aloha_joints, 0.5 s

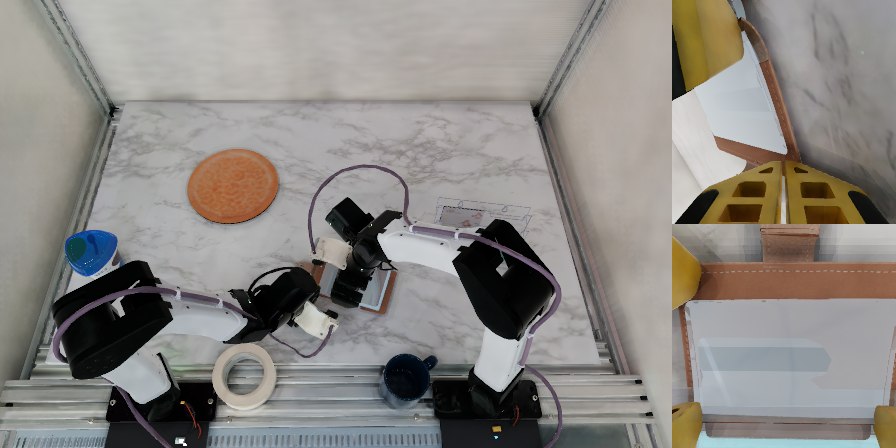R joints 45 104 61 -35 -7 -29, 246 -47 15, 7 23 -97, 95 -31 0, 84. L joints -58 91 29 14 -18 80, 224 31 12, 58 -39 -72, -52 51 -69, 0. Camera -164 -6 944, 51 -2 -86, -1 -100 1
[-1.004, 1.588, 0.503, 0.249, -0.309, 1.396, 0.00, 0.777, 1.806, 1.071, -0.614, -0.120, -0.504, 0.91]

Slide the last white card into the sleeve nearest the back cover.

[-0.995, 1.601, 0.507, 0.186, -0.263, 1.414, 0.00, 0.782, 1.804, 1.074, -0.615, -0.117, -0.498, 1.00]
